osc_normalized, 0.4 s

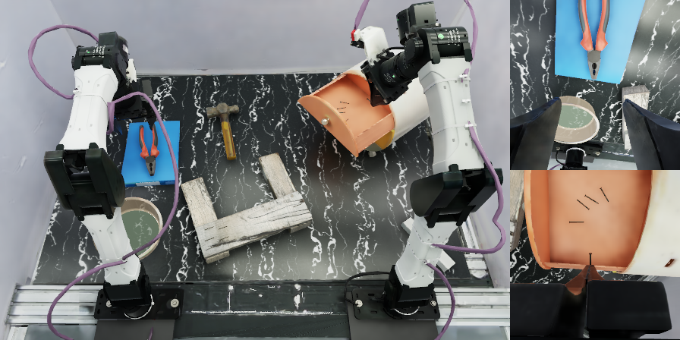R 402 -240 287, 41 30 -86, 68 -73 6, 0. L 399 336 187, 27 7 -96, 24 -97 -1, 72. Camera -172 33 944, 50 0 -86, 1 -100 0

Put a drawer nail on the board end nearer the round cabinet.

[0.002, -0.003, 0.003, 0.002, -0.002, 0.000, 1.00, 0.000, 0.000, 0.000, 0.000, 0.000, 0.000, -0.57]
